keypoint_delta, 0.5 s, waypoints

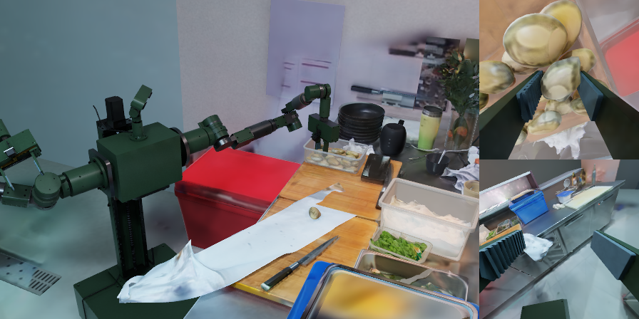R -630 741 1265, 58 38 -72, -82 28 -50, 86. L 354 991 1916, 1 100 0, -51 1 86, 42. Base. Head 48 29. Camera 1067, 0 47 88, 100 0 0

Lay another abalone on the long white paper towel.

R500500500500500500500500500 L501484501502501495496501506 B500500500 E499499
